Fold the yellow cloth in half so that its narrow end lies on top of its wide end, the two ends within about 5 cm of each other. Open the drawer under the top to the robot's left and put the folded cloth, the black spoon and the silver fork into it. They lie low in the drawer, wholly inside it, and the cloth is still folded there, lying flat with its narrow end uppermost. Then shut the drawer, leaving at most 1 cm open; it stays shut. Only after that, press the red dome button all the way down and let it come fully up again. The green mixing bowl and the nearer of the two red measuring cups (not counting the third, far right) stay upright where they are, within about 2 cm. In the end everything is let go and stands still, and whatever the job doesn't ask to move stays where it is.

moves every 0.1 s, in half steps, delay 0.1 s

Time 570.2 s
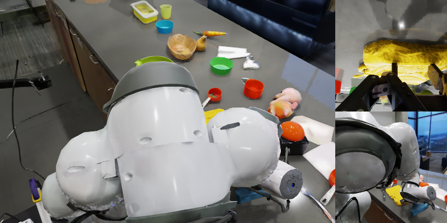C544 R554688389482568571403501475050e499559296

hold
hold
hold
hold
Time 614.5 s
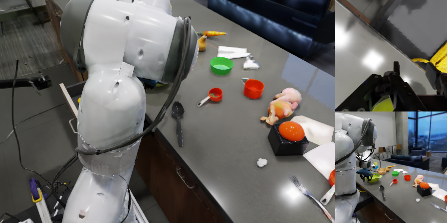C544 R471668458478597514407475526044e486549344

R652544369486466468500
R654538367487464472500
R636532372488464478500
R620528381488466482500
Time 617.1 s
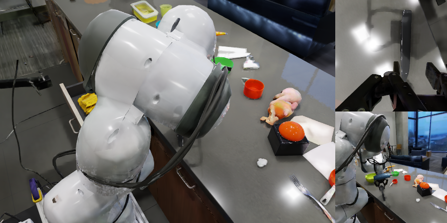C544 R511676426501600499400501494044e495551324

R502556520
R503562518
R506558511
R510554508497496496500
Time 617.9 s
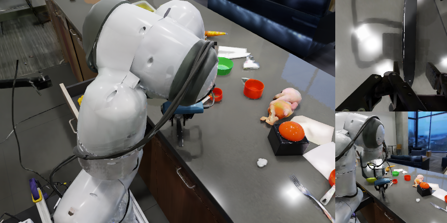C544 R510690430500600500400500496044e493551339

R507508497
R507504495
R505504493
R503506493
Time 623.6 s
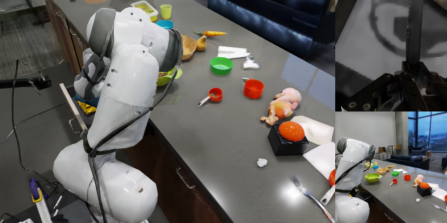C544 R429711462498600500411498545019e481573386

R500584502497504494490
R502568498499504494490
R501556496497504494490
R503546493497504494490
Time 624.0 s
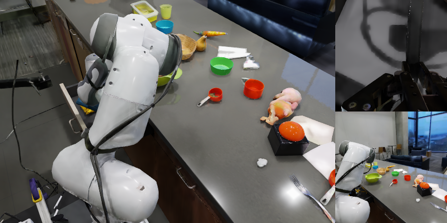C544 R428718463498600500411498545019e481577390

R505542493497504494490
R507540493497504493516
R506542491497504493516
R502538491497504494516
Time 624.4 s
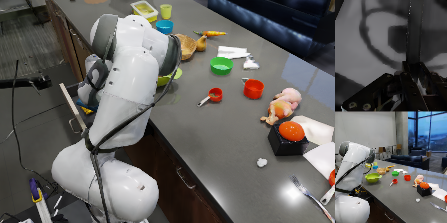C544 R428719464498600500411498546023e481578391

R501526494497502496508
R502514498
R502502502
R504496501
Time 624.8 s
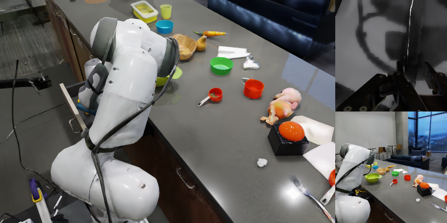C544 R428724463500600499412500547035e480581393

R504494499
R504494497
R503496495
R503496495
R501496496
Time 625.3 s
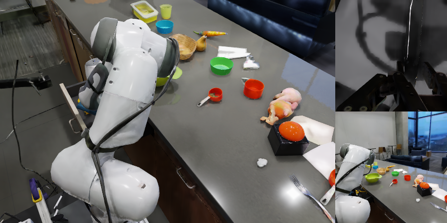C544 R428724463500600499412500547035e480581393

R501494496
R502494498
R502494498
R501464496500498498500
R499434496498494498500
R501386494497490496500
R504350489495486497500
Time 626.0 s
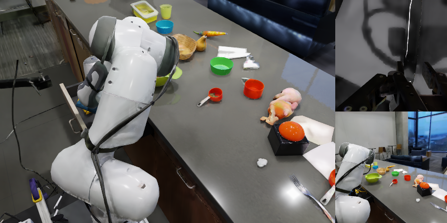C544 R428719464502600499411502546035e480578391

R539338470493482497500
R572340450491480496500
R618378426491478496500
R650414410493478495500
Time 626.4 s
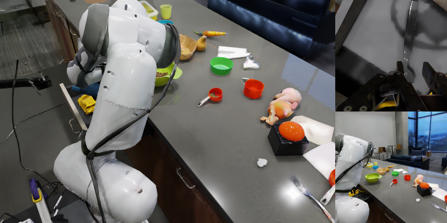C544 R432696463504600497409505540035e480566379

R666444399493480497500
R671458394493480497500
R668462399495480497500
R665460405499480496500
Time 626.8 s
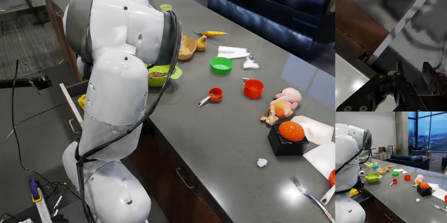C544 R456687450507599491406509532035e479554362

R662458408501478494500
R662458410502478491500
R662460412504478489500
R665462414504478489500
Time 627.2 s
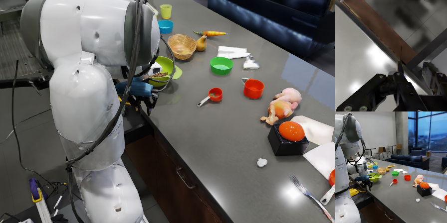C544 R479682436508599487403511524035e468548348

R667466413505476493500
R665472414505476495500
R660478412506472501500
R658486413509470504500
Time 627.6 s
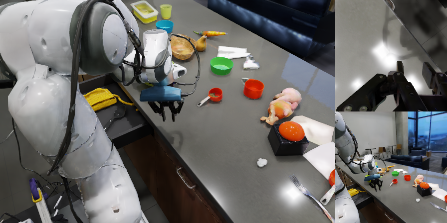C544 R504677422513598487402515515035e458546340

R654492411509466506500
R654496411509466506500
R652502410507464507500
R652504410507464507500
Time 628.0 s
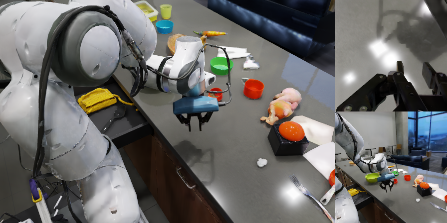C544 R528675408512599490401512502035e458545336

R654508411507464507500
R656514411505464507500
R661518414505464507500
R667518417505462507500
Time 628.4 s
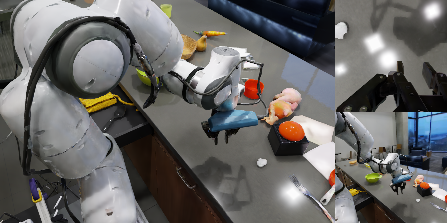C544 R552674389509599493401509486035e466545335

R672520418506462509500
R676522418505462507500
R678524417503464507500
R677524413504464509500
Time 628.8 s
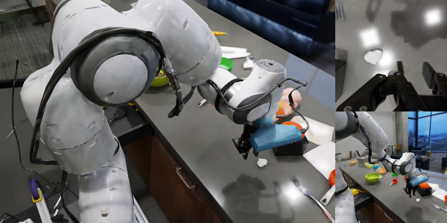C544 R572674377508600497404506473035e476546334

R676526411502464510500
R676526409502464510500
R669526415502466510500
R660528421504468509500
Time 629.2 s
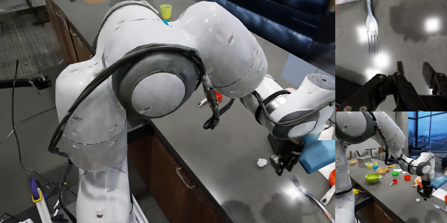C544 R594674362505600498409504459035e492550334

R635528440504472509500
R611528454505476507500
R575526477505484507500
R548524493505488505500
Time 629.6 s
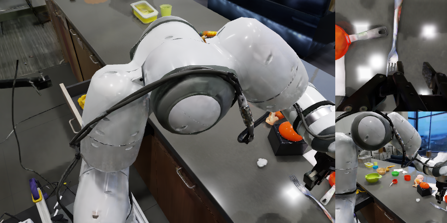C544 R611675351502600498414501449035e504556333

R529520501505492503500
R519518503505494503500
R515518503505494503500
R513518502505494503500
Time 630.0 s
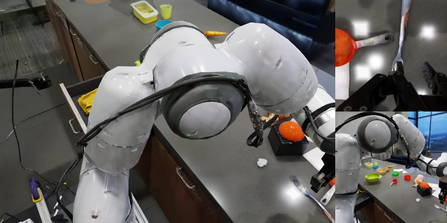C544 R615676351501600498415500447035e508558333

R513518502504496501500
R508514500
R506508499
R504502499
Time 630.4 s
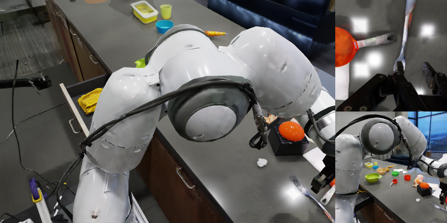C544 R616678351500600499416500445035e510559333

hold
R500496500
hold
hold
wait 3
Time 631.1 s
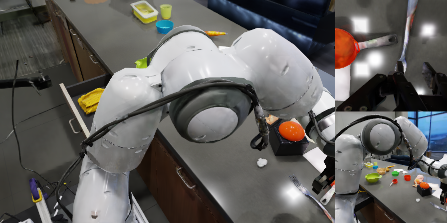C544 R617678351500600500416500445035e511560333

R496498501
R496498501
R496498499
R498520500
R502542502
R505556503
R507566503
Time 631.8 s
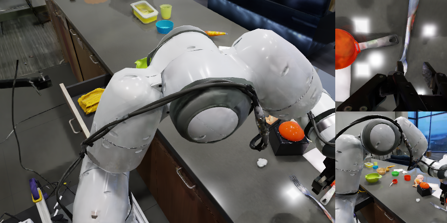C544 R617680351501600500416501445035e511560333

R509568502
R508564500
R506560501
R506556499
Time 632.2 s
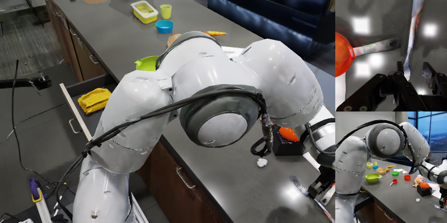C544 R617688351501600501416501445035e515563333

R506540499
R506528499
R506516497
R506510497
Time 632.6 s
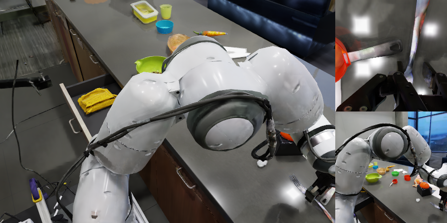C544 R617693352501600501416501445035e517565333

R506508497
R504508497
R504508497
R506508497
R506506497
R506504499
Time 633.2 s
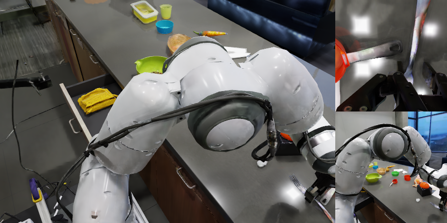C544 R617694352501600501416501445035e518565333

R506500499
R506498499
R504498499
hold
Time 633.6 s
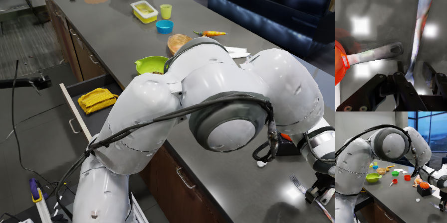C544 R618694351501600500416501445035e518565333

hold
hold
hold
R498500502500500502465
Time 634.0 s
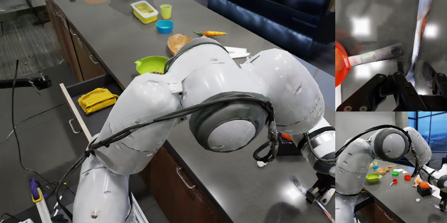C544 R618694351501600500416501446035e518565333

R498498500500500502465
R498498500500500502467
R496498501500500502478
R496500501500500502488
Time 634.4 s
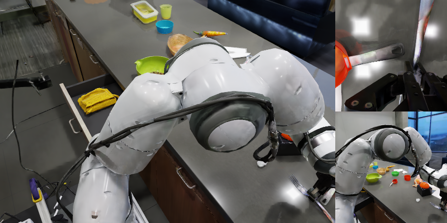C544 R618694351501600500416501445011e518566333

R496500501500500502490
R498498500500500500490
R498476500500500500490
R496456501
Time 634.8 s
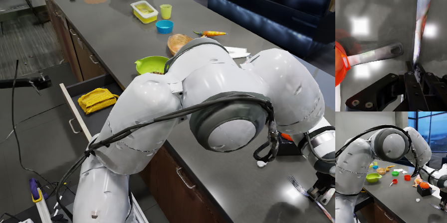C544 R618694351500600500416500445010e518565333

R480430502
R460410504
R440404505
R420406507
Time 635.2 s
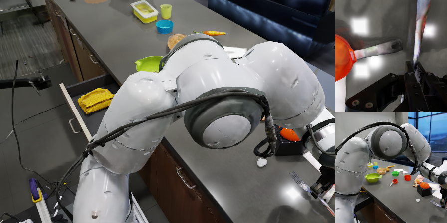C544 R618687351500600499416500445010e515563333

R416424506
R418440506
R436462504
R452480503
